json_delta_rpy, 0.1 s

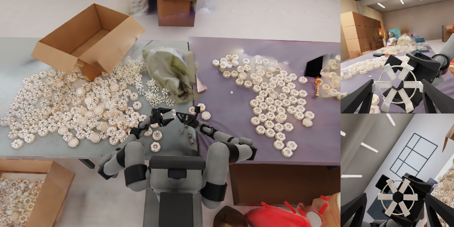R 436 -21 209, 25 82 51, 55 32 -77, 74. L 428 28 218, 20 -95 23, -97 -23 -12, 59. Camera -188 19 1233, 52 1 -85, 3 -100 0

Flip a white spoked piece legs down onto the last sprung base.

{"right": {"position": {"x": 0.0, "y": 8.2, "z": 2.8}}, "left": {"grip": 0.60}}
